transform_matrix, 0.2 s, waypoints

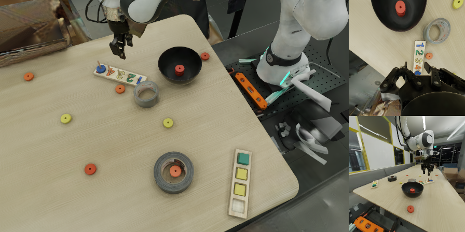R 560 -202 124, 1 0 -100, 66 75 1, 58. Camera 627 436 795, -17 -43 -89, -93 38 0
matrix: -0.750 0.661 0.014 0.560 0.661 0.750 -0.005 -0.202 -0.014 0.006 -1.000 0.124; gripper: 0.058

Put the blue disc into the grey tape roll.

matrix: -0.765 0.644 -0.004 0.616 0.644 0.765 0.002 -0.225 0.004 -0.001 -1.000 0.114
